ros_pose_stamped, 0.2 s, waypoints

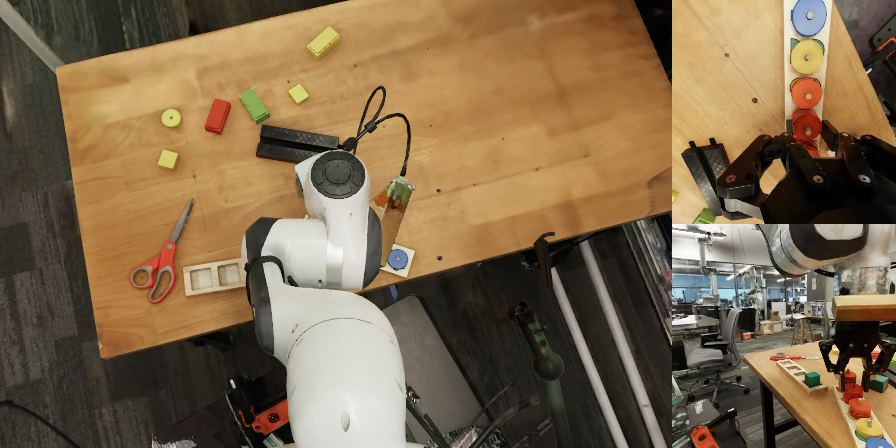R 356 -155 48, 2 -1 -100, -69 72 -2, 36. Camera 119 -40 1118, 23 -11 -97, -44 -90 0
pose: {position: {x: 0.3565, y: -0.1553, z: 0.0483}, orientation: {x: -0.373, y: 0.928, z: -0.008, w: 0.006}}
gripper: {position: 0.0361}

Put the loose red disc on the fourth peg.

pose: {position: {x: 0.3502, y: -0.1540, z: 0.0483}, orientation: {x: -0.373, y: 0.928, z: -0.002, w: 0.000}}
gripper: {position: 0.0723}
